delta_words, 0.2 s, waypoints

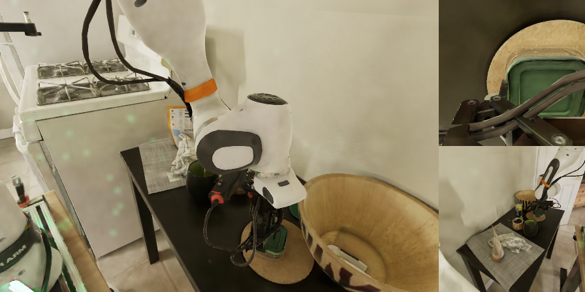R 136 470 343, 13 99 -7, 43 1 90, 83. Camera 519, 3 53 85, 100 -5 0

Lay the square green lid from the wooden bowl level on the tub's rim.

R up 2 away 1 tipaway 1 close 41
